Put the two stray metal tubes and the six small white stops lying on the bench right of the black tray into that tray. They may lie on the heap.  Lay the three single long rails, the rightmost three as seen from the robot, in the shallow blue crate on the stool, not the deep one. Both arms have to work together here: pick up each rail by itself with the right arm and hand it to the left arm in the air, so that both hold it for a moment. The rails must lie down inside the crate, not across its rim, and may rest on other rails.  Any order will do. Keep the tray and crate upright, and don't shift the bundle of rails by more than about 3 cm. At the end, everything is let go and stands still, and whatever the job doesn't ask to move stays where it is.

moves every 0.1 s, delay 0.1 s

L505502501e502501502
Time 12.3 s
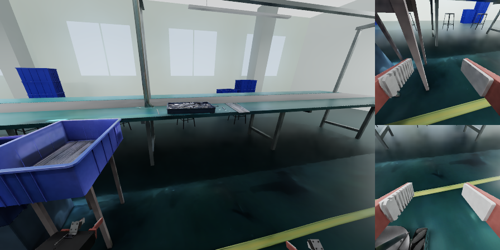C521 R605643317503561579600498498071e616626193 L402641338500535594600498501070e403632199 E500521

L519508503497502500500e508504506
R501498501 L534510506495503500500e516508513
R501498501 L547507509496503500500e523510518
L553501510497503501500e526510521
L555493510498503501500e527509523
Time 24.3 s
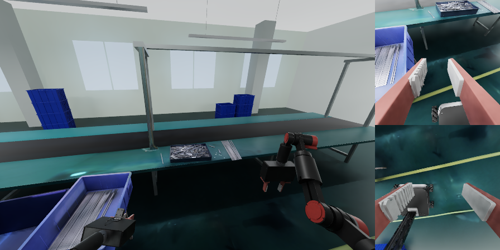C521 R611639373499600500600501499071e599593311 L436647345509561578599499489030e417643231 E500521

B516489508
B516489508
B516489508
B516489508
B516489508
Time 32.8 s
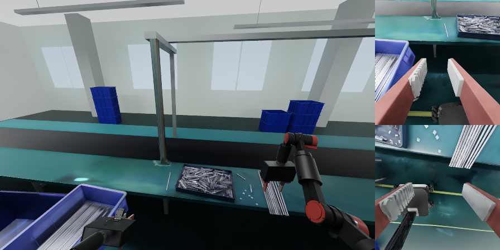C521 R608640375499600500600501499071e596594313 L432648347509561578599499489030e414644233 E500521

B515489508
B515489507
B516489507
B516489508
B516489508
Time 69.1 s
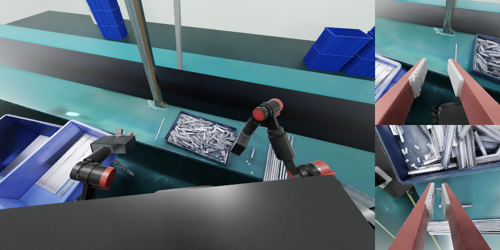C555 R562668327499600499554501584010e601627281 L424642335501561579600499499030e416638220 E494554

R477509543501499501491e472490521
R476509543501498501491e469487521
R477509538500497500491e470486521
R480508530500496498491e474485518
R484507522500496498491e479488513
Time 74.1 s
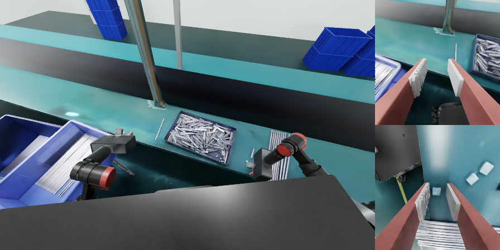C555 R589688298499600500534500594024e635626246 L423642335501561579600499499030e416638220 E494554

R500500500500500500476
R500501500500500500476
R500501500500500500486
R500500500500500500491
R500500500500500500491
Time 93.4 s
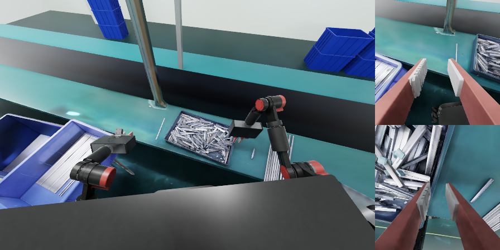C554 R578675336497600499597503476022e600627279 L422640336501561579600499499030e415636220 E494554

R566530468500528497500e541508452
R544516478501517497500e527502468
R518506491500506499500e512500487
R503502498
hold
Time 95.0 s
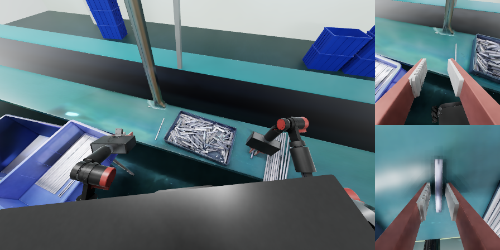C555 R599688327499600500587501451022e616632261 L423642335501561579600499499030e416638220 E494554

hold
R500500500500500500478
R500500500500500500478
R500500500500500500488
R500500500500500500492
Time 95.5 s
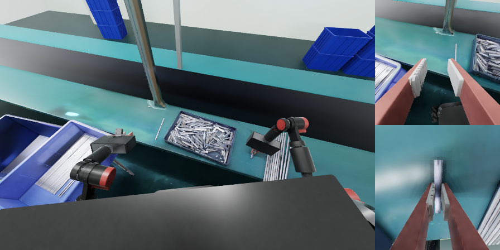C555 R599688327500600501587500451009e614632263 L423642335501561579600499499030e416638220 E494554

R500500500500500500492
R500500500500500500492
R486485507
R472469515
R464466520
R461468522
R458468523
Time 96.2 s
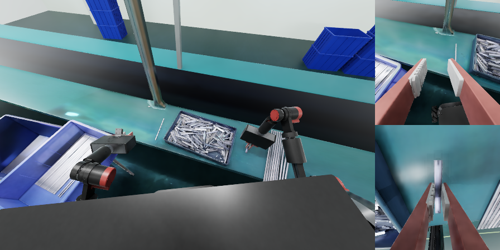C555 R585675334500600500587500451009e606629274 L423642335501561579600499499030e416638220 E494554

R459469522
R460469521
R459469522
R476482513
R495495503
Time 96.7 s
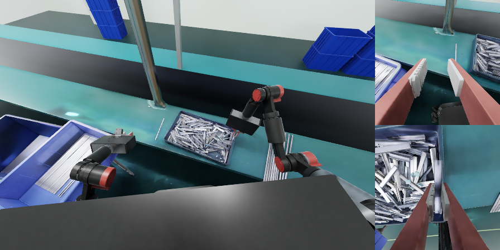C555 R565661345499600501588501452009e593623289 L423642335501561579600499499030e416638220 E494554

hold
hold
hold
R495503503e496499502
R483510512499502501492e486496505
R470517520499504501492e475492508
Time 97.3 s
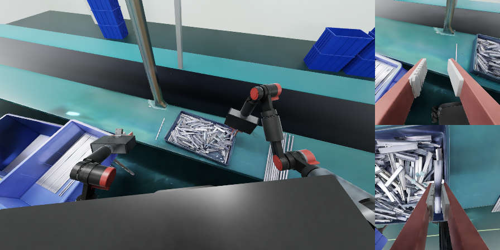C555 R563663347499600499587500450009e588621291 L424642335502561579600499499030e416638220 E494554

R461522523500503500492e468490508
R460523519e467489507
R465520513500501500492e472490504
R477512507e482493503
R491504502e494497501
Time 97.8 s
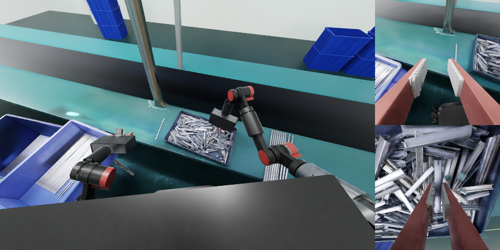C555 R545674355499600499585500448009e576617294 L423642335501561579600499499030e416638220 E494554

R498500501
hold
hold
hold
R500500500500500499522
R500500500500500499522
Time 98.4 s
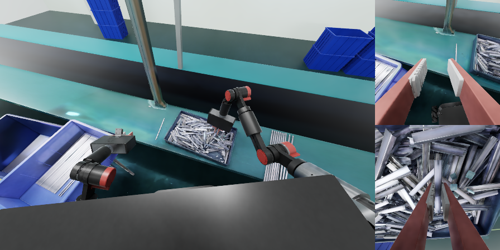C555 R545674355499600499585500447015e574616295 L424642335501561579600499499030e416638220 E494554

R499500500500500500515
hold
hold
hold
hold
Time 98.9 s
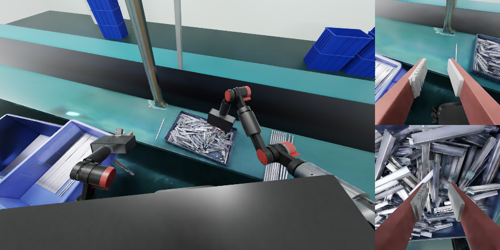C555 R545674355500600499585500447030e576617295 L424642335501561579600499499030e416638220 E494554

R517488497
R534477494501501500500
R539475494501502500500
R538475493
R539474493500502499500
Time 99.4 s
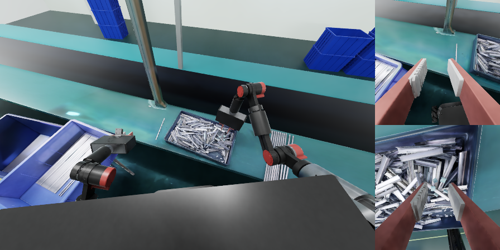C555 R560663353500600500584500446030e584618294 L424642335501561579600499499030e416638220 E494554

R538475493
R538475493500502500500
R539475493
R522486497
R505497500
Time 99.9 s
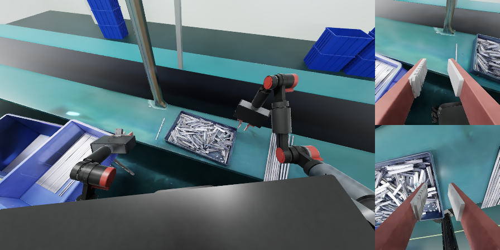C555 R579651349500600500582500443030e594618295 L424642335502561579600499499030e416638220 E494554

hold
hold
hold
R508506501e505501498
R530522502498499501500e521504492
R560540502496498502500e541506485
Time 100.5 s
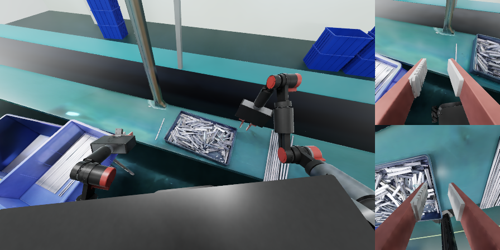C555 R583655350499600499584500445030e601618293 L423642335501561579600499499030e416638220 E494554

R587551498496498502500e555505477
R607554490497499502500e563502469
R618550481e565496464
R621539473501502499500e562490462
R614524471504503498500e554486463
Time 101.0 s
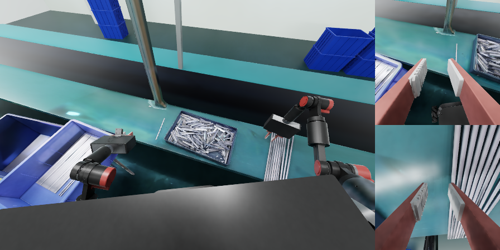C554 R637680344496600496585501447030e626616280 L422640336501561579600499499030e415636220 E494554

R592512474504502497500e541485470
R557504482502502497500e524489483
R522500493e509495494
R503500499
hold
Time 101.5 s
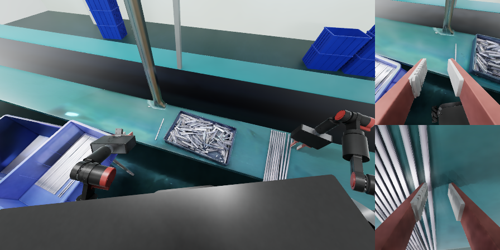C555 R665685335500600500583500445030e642614269 L423642335501561579600499499030e416638220 E494554

hold
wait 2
R499501500
R499502501500499500500
R498502501
R498503501500498500500
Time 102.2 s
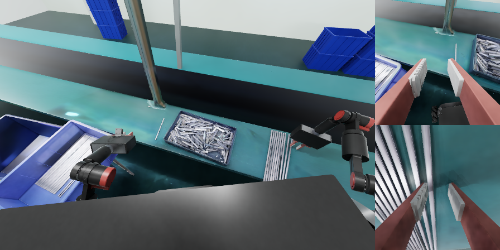C555 R665685336500600500584500445030e642614269 L423642335501561579600499499030e416638220 E494554

R498503501
hold
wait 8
R500501500
R500502500
R500503500
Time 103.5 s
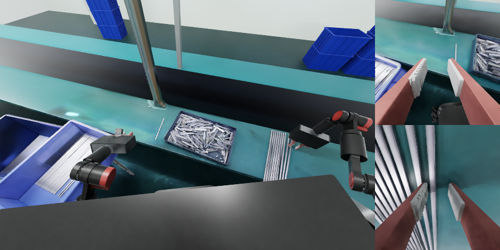C555 R664686336500600500584500446030e642614270 L423642335501561579600499499030e416638220 E494554

R500503500
R499504500
R500500500
R500500500
R499502500
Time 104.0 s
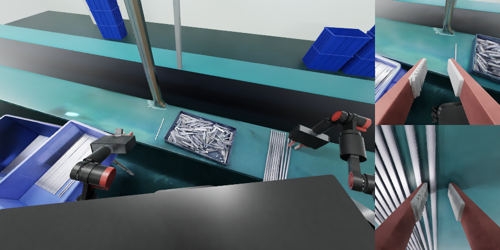C555 R664687336500600500585500447030e641614270 L423642335501561579600499499030e416638220 E494554

R500500500
R500498499
R500498499
hold
R501501499
R503502498
R502501499500500500470
R501500499500500500470
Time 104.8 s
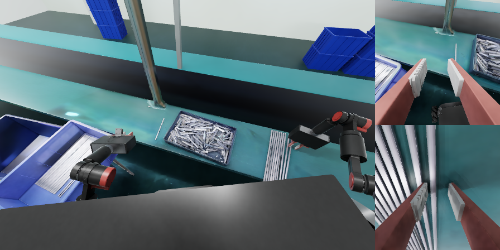C555 R664687336499600501585501447020e642614269 L423642335501561579600499499030e416638220 E494554

R500500499500500500480
R500500500500500500492
R500501500500500500493
R500500500500500500493
R491485500500503500493
R481471500500506500493
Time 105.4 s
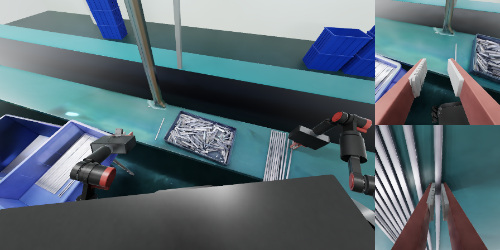C555 R663685335500600500583500445008e641615269 L423642335501561579600499499030e416638220 E494554

R473472500500508500493
R467476500500510500493
R464477499499510500493
R464477499500510500493
R464477500500510500493
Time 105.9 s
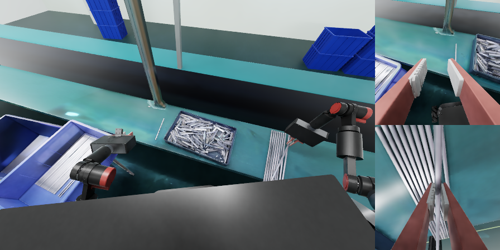C555 R646671335500600500572500430008e638617269 L423642335501561579600499499030e416638220 E494554

R465477500500510500493
R480487500500506500493
R495497500
hold
hold
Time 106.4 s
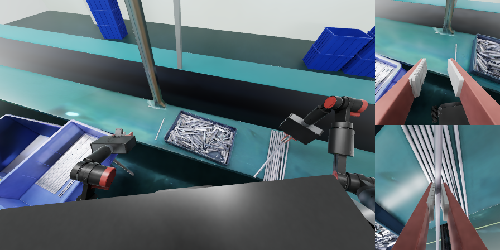C555 R636665335499600499565500424008e634619272 L423642335501561579600499499030e417638222 E494554

hold
L508503502498502500500e502500507
L529511504494506499500e506500517
L554518506490512498500e511499530
L575522505485517498500e516496542
L586521499482521500500e519492551
L590517490481525503500e521486555
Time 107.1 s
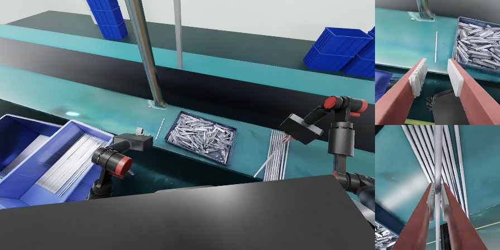C555 R636665335499600499565500424008e634619272 L455652336520578560596494474030e423635237 E494554

L582511481481527507500e522481556
L568505474481527511500e523475556
L548499472483525514500e521472550
L531495472486523515500e519471543
L516492477489518514500e516473533
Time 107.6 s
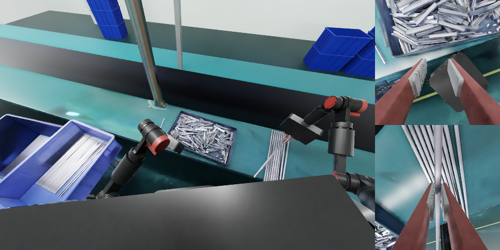C555 R637665335499600499565500424008e634619272 L487656321520596518574497433030e433624263 E494554

L506491483491513512500e513477525
L502494491495507508500e508486514
L501497497499502503500e503495505
hold
hold
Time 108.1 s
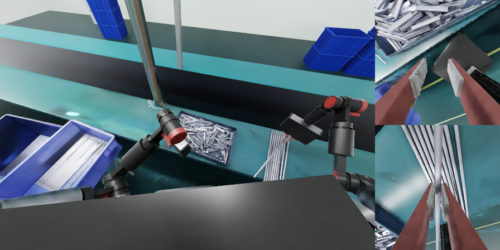C555 R637665335499600499565500424008e633619272 L489653317509599508565500424030e438616272 E494554

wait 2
R493502502500500501493e497501502
R475507506499500503493e489504507
R451512512498501504493e479506514
R426515515497501506493e468507521
R408513516496500506493e459507525
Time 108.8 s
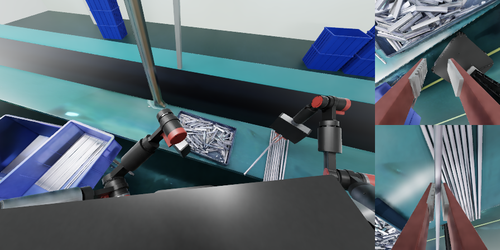C555 R618670339494600496563501423008e624621278 L489653317509599508566500424030e438616271 E494554

R394509515496499506493e451504529
R385504511497498504493e446500529
R384496505498499502493e443495529
R385489499499498500493e440490527
R393485493500497497493e441485524
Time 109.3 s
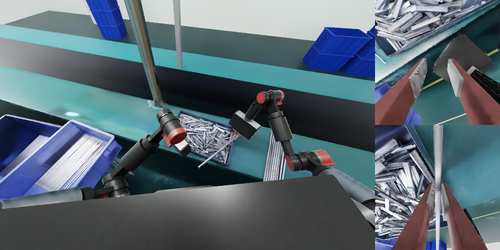C555 R558671344489599490564500423008e597620292 L489653317509599508566500424030e438616271 E494554

R404483488502498496493e444482519
R416482485504498495493e449481514
R431483485505498495493e455481510
R447485487506499496493e464483506
R463489489505499497493e474487503
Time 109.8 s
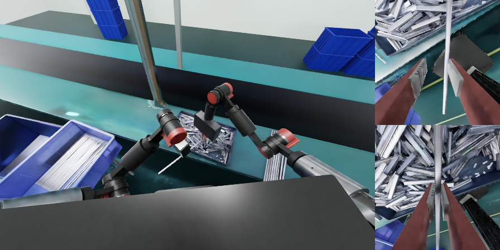C555 R516662337498600497565499424008e573612300 L489653317509599508566500425030e438616271 E494554

R479493493503499498493e484492501
R492497497e493496500
hold
hold
hold
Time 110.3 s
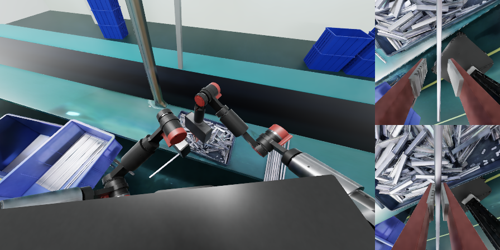C555 R511661335500600499566500425008e567608301 L489653317509599508566500424030e438616271 E494554

hold
R499487501
R498473502
R499477502
R499484501
R500492501e493499498
Re494502496
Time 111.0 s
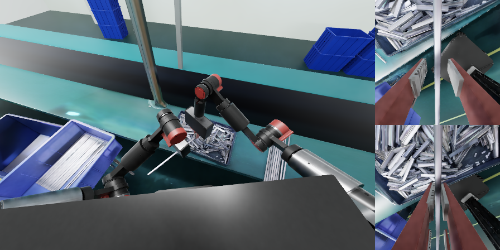C555 R511651337500600500565500424008e566605303 L489653317509599508566500424030e438616271 E494554

hold
hold
hold
hold
hold
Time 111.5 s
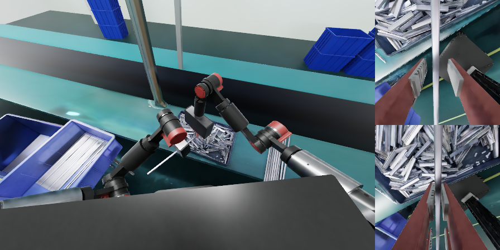C555 R511651336500600500565500424008e565606302 L489653317509599508566500424030e438616271 E494554

L500500500500501500470
L500500500500501500470
L500499500500500500480
L500499500500500500492
L500500500500500500493
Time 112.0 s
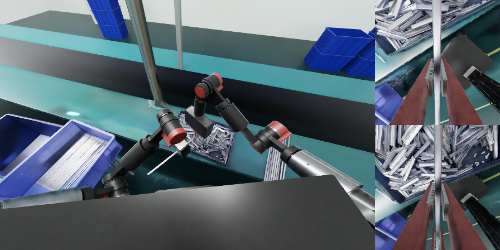C555 R511651336500600500566500425008e565606302 L489653317509599508566500425008e438617271 E494554

L500500500500500500493
R500500500500501500523
R499500500500501500523
R500500500500499500516
hold
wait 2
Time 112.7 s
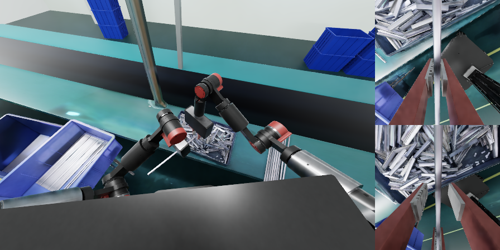C555 R511651336500600500565500424030e566605303 L489653317509599508566500424009e438617271 E494554

hold
R508480500500497500500
R517460500500494500500
R530462502500489500500
R541469502500485500500
R545471501500485500500e523498508
R544471501500485500500e521496508
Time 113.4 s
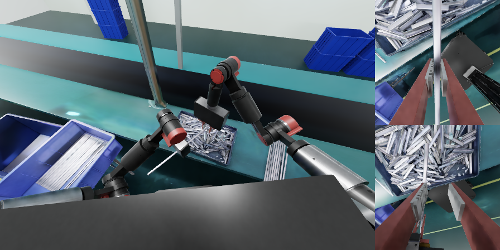C555 R528632336500600500581500441030e573602308 L489653317509599508566500424009e438617272 E494554

R525484501500492499500
R506497501
hold
hold
hold
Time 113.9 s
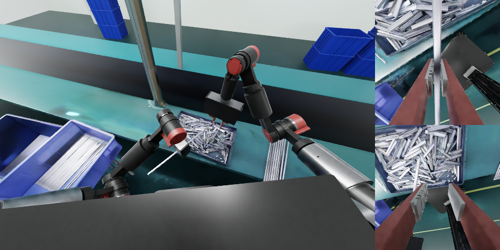C555 R534629336501600500585499447030e578601310 L489653317509599508565500424009e437617271 E494554

L498501501e499500500
L492504504499500500492e496502500
L483508507497499500492e493503500
L474512510497498500492e489505500
L465515512496497501492e485507500
L456517514495496501492e482507500
L449519515495496500492e479508499
